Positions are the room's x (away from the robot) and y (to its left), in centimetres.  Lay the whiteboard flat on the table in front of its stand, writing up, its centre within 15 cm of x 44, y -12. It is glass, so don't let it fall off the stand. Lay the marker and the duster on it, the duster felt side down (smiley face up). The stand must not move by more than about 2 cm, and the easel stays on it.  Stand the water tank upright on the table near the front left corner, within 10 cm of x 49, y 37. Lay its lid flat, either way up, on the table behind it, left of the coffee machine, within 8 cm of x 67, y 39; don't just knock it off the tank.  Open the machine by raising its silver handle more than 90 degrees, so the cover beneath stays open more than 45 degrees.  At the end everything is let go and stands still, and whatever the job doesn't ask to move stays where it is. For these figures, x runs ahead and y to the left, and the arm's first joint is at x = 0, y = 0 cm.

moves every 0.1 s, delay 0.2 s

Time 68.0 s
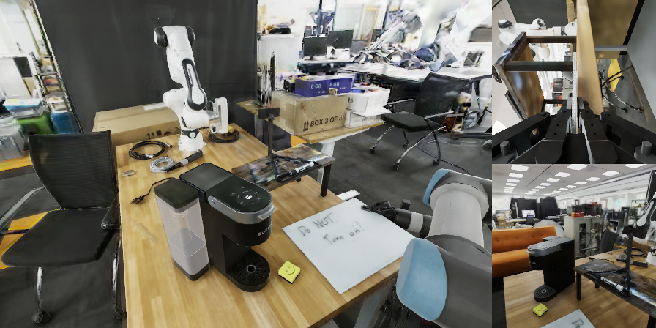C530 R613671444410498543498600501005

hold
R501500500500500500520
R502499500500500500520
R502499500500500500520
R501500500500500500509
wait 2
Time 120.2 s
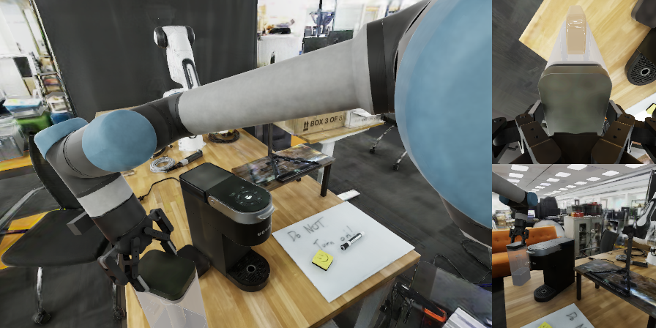C530 R450603322536592486536500593074

R499484501
R499482501
R499484500
R499490501
R499494501
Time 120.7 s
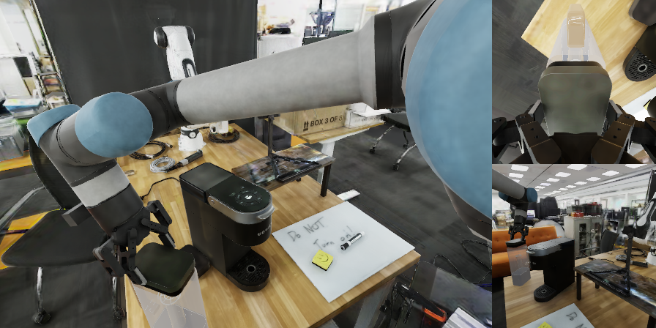C530 R450598322536592486536500593074

R499494501
R499494501
R500496501
R500498500
hold
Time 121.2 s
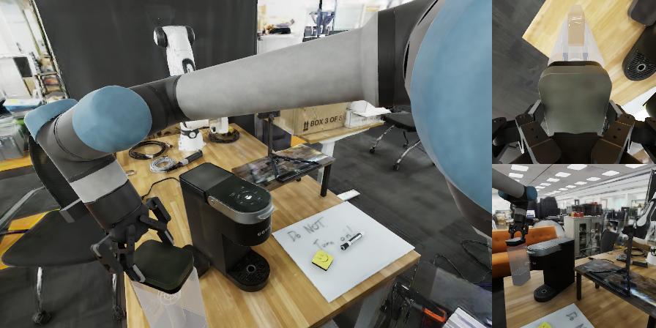C530 R449596322536592486536500593074

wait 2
R496499504500498500490
R487498513500495501490
R474498525500492501490
R464500535500489500490
R459502541500486499490
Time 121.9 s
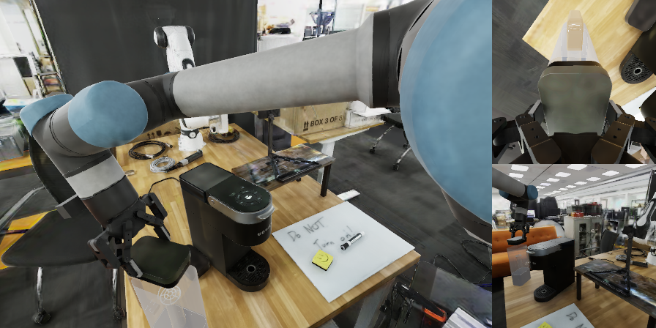C530 R445595326535593488531500595074

R460505543500484499490
R464507541500484499490
R471510536500486498490
R479510528500489498490
R488510518499493499490
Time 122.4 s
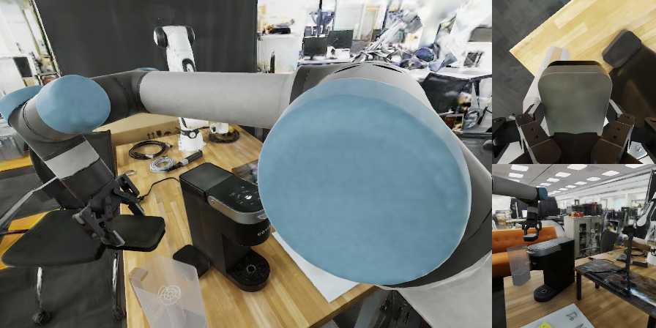C530 R429594343537593497510500600074

R495507508499497499490
R499506503
R500506501
R500506501
R501506500
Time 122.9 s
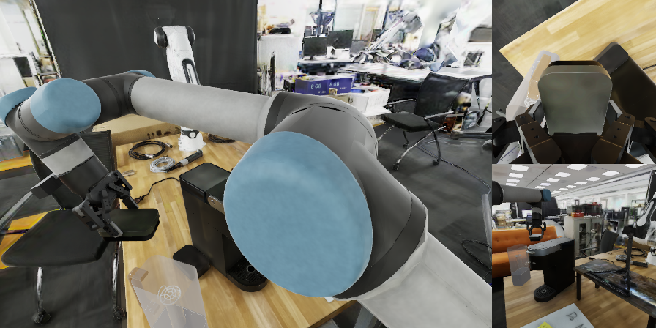C530 R424595349537593499502500600074

R501506500
R501504500
hold
hold
hold
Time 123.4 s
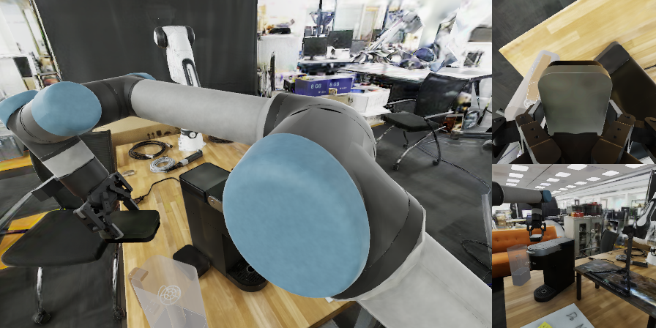C530 R424596349538592499502500600074

R496516503
R489556507
R483607511
R485645510
R492600506
R500598502
R504594499
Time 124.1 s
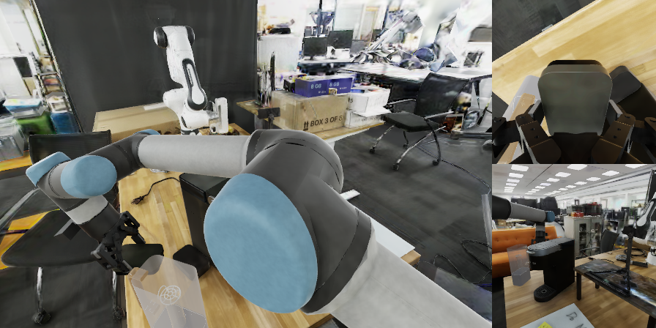C530 R419634352538592499502500600074

R507596498
R504543498
R502511499
hold
hold
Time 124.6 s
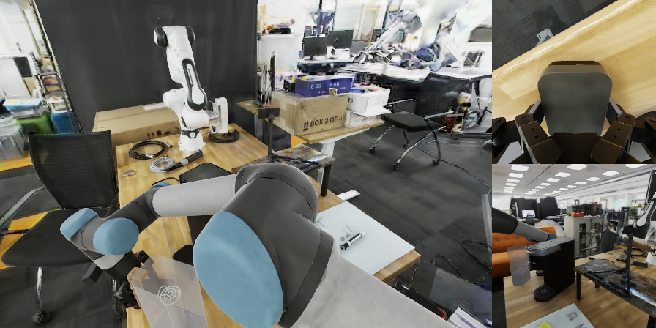C530 R420667352538592499502500600074

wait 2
R500501500500500499514
R500500500500500499511
R501496500500500500511
R500491499500500500507
R499485499
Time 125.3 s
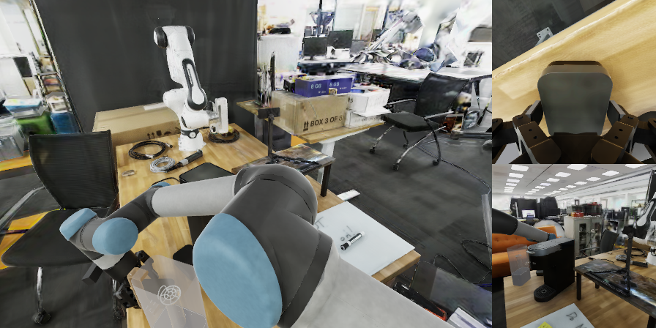C530 R421667352539592499502500600085

R498481500
R498484500
R497483499
R496481497
R495481497
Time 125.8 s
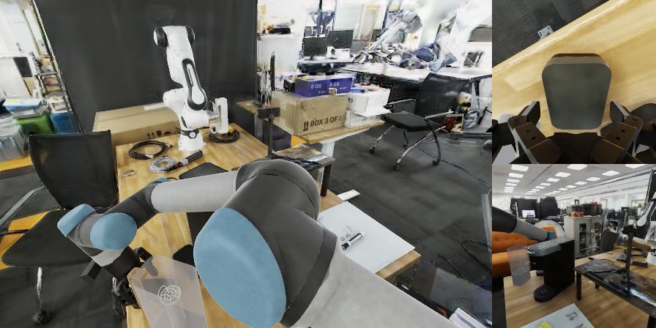C530 R421663352539592499502501600085

R495481497
R494479497
R495481497
R494480497
R495479496
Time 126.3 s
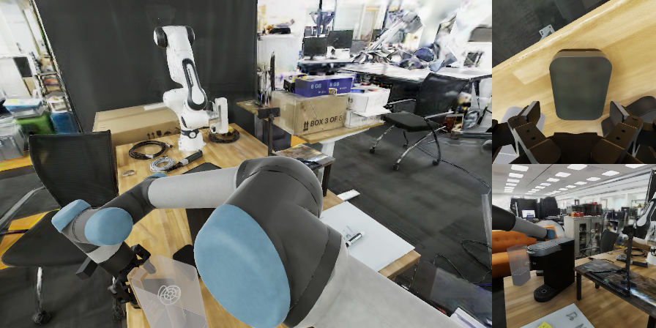C530 R420657350540592499502501600085

R495481497
R495481497
R494480496
R495482497
R496487498
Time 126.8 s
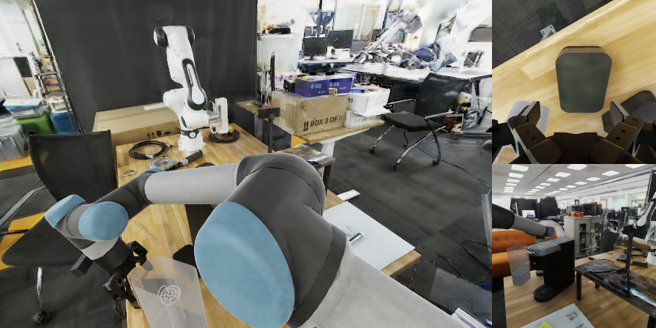C530 R419653349540592499502501600085

R497491500
R497491500
R497492500
R498494500
R498496500
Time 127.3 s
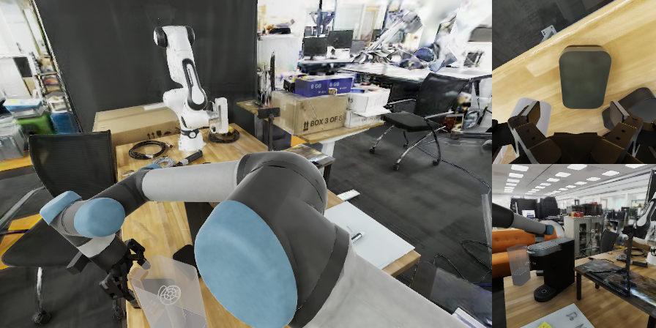C530 R419650349539592499502500600085

R499497500
hold
hold
hold
hold
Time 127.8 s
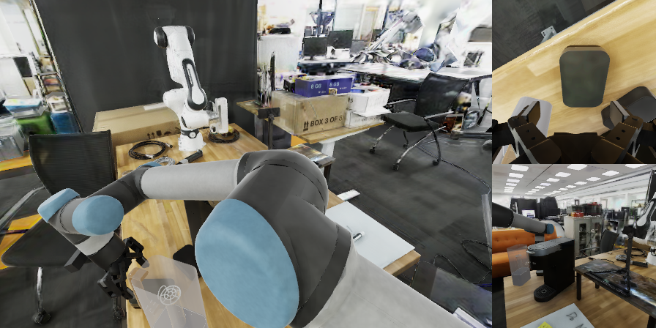C530 R418649349539592499502500600085

R500498501500500501500
R500491505501501503500
R501481511503502506500
R502469519504504509500
R505458525505505511500
R508448529506506514500
R514441530508506516500
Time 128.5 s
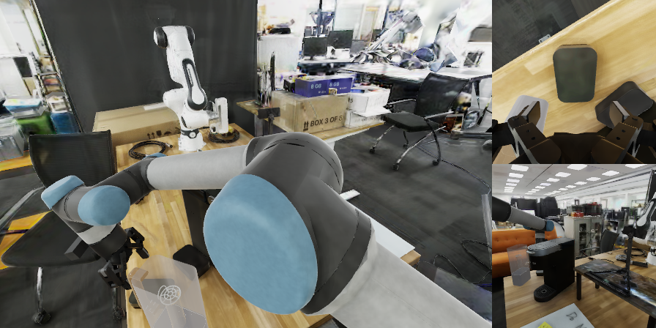C530 R418641353531595501505497600085

R519434531509507518500
R526429530510507519500
R533425529511508520500
R541424525513508521500
R548424520513508521500
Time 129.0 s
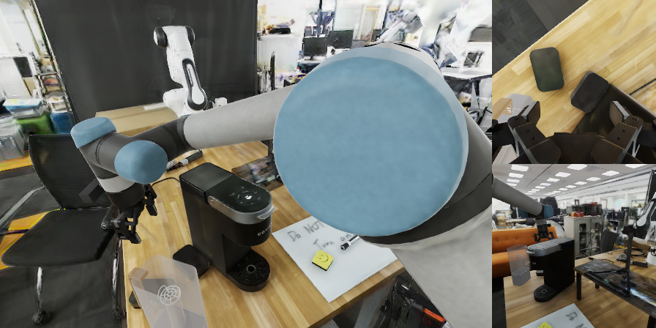C530 R428609367502599515519485597085

R554426514514508522500
R559429508514508522500
R563434501515508521500
R566440495514507520500
R566447489514507519500
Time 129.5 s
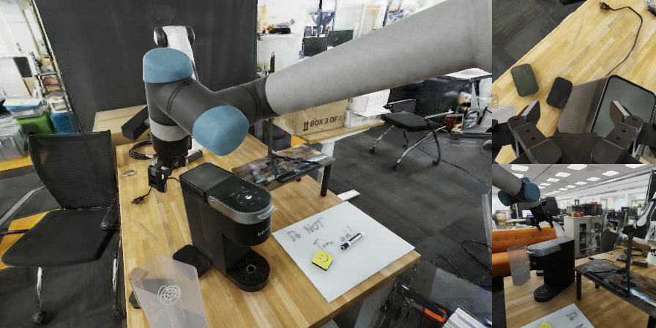C530 R449578372474590535536475590085

R564455485514506518500
R561462482514506516500
R557470480513505514500
R551477480511505513500
R544483481510504511500
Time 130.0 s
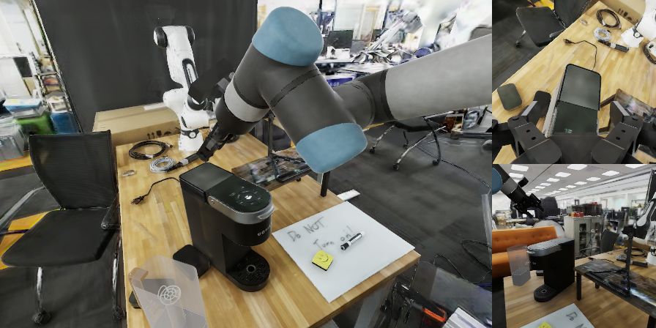C530 R478555365455569557552469579085

R535488484508503508500
R526493487506502506500
R516497493503502503500
R507501498
R502502501
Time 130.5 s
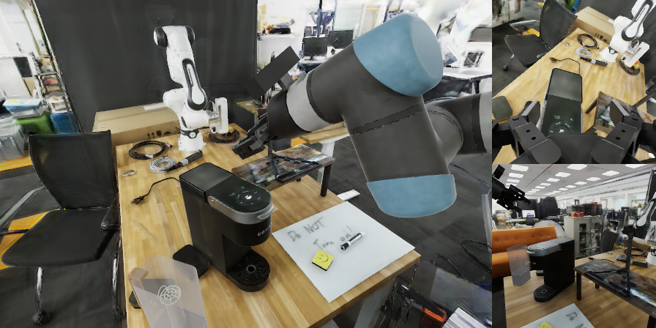C530 R495548357449552568561467572085

R501503501
R501503501
R501503501
R500503501
R500502501
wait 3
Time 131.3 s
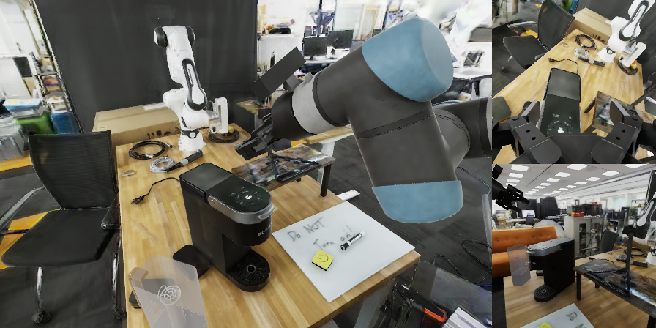C530 R496548357449552568562466571085

R501516503498500500500
R506555508492500501500
R515601510484501502500
R526628503477503503500
R534626490475504505500
R533602479478505506500
R524563480485503505500
